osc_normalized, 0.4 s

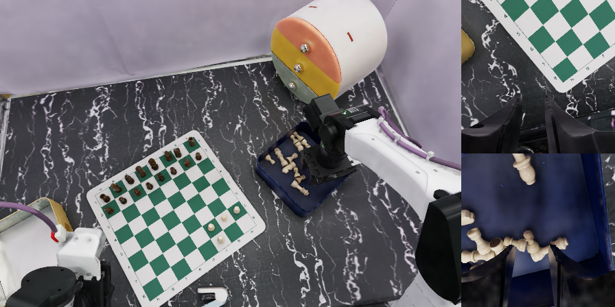R 358 -241 45, 3 -17 -99, -99 -14 -1, 37. L 183 230 154, 56 -14 -82, -25 -97 0, 24. Camera 144 2 754, 39 -7 -92, -18 -98 0

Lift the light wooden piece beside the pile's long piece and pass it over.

[0.000, 0.000, -0.002, 0.000, 0.000, 0.000, 0.19, 0.000, 0.000, 0.000, 0.000, 0.000, 0.000, 0.44]
